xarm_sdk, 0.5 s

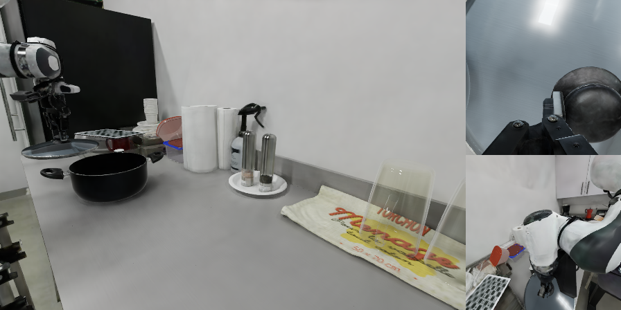R 390 489 167, -1 -1 -100, -28 96 0, 47. Camera 255 -595 391, 67 68 -30, 71 -70 3
arm.set_servo_cartesian([390.1, 488.7, 167.3, -179.8, -0.6, -163.7])
arm.set_gripper_position(453)

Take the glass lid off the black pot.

arm.set_servo_cartesian([343.9, 482.4, 120.6, -180.2, -0.3, -163.1])
arm.set_gripper_position(65)
